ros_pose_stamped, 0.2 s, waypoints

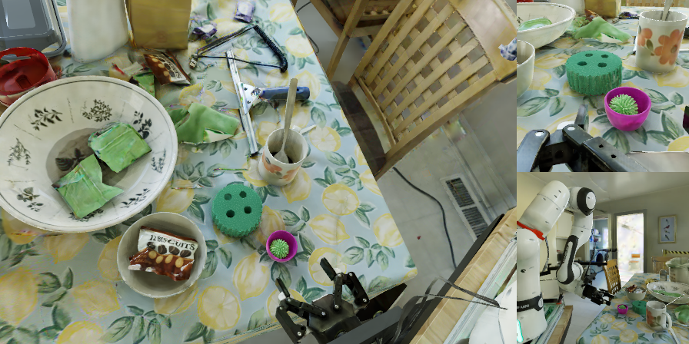R 360 193 61, 89 -33 -31, -35 -94 -1, 83. Camera 379 432 720, 22 -43 -88, -69 -70 17
pose: {position: {x: 0.3597, y: 0.1928, z: 0.0615}, orientation: {x: 0.797, y: -0.145, z: 0.578, w: 0.101}}
gripper: {position: 0.0832}

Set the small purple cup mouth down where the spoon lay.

pose: {position: {x: 0.3625, y: 0.1928, z: 0.0515}, orientation: {x: 0.791, y: -0.139, z: 0.586, w: 0.104}}
